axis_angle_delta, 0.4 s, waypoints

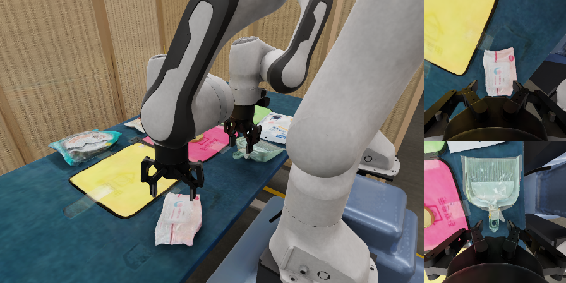R 293 32 67, -3 2 -100, -99 15 4, 60. L 298 346 79, -1 7 -100, -86 -50 -3, 85. Camera -68 691 520, 51 -70 -50, -81 -59 0

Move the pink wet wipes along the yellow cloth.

right position: 1.8 -5.5 4.7; rotation: -0.40 -0.54 0.74 3.6; gripper: 6.8
left position: -0.9 -0.2 -1.6; rotation: 0.75 0.66 0.03 7.6; gripper: 8.5
